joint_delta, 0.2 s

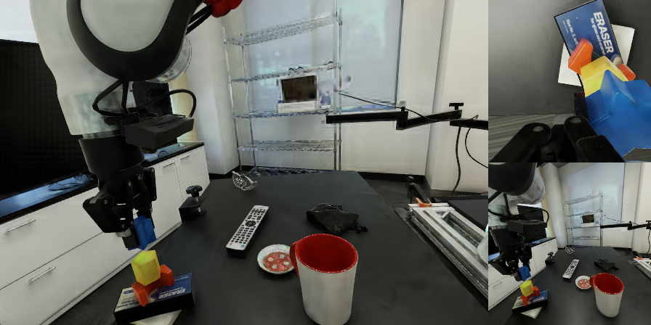R joints -10 28 21 -101 -13 126 15, 645 103 159, -2 0 -100, -3 100 0, 42. Camera 400 398 357, 19 -94 -29, -98 -16 -12

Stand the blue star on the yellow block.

R502520492489489538506460
